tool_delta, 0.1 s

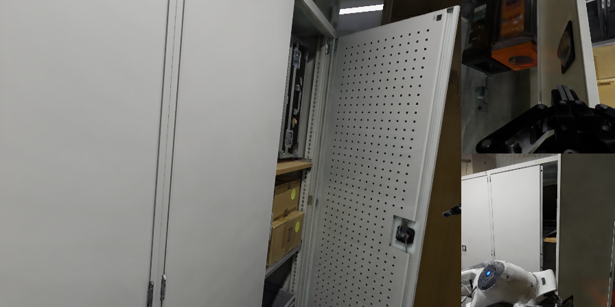R 912 284 1194, -42 62 66, -84 0 -54, 0. Camera 652, 1 9 100, 100 -9 0

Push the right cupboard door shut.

R484481542500503500499
